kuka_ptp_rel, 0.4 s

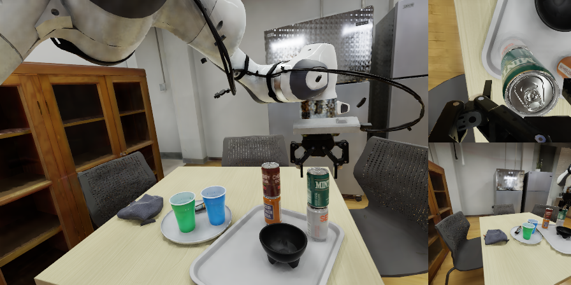R joints -24 44 -17 -78 13 121 -41, 595 -434 198, 0 0 -100, 7 100 0, 80. Camera -18 -347 464, 92 31 -23, 29 -95 -12

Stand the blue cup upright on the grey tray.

PTP_REL {A1 6.87, A2 -10.17, A3 -1.71, A4 -6.86, A5 -2.32, A6 -3.23, A7 7.53}
GRIP(40.0)
